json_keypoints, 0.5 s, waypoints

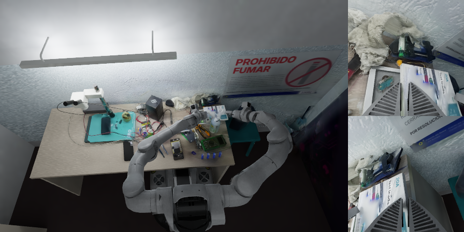R 678 -382 57, 60 38 -71, -8 -85 -52, 10. L 690 -206 55, 60 -43 -68, -4 -86 51, 14. Camera -146 49 1367, 53 -1 -85, -6 -100 -2
{"right": {"points": [605.8, -426.9, 141.4, 679.1, -368.9, 64.7, 676.5, -394.6, 48.8]}, "left": {"points": [618.8, -154.7, 135.9, 689.7, -220.9, 63.2, 691.1, -191.8, 45.9]}}

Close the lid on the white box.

{"right": {"points": [603.6, -413.5, 143.4, 676.1, -356.6, 65.4, 673.9, -379.0, 51.5]}, "left": {"points": [616.3, -147.6, 142.2, 686.1, -214.6, 69.3, 687.6, -187.3, 52.8]}}
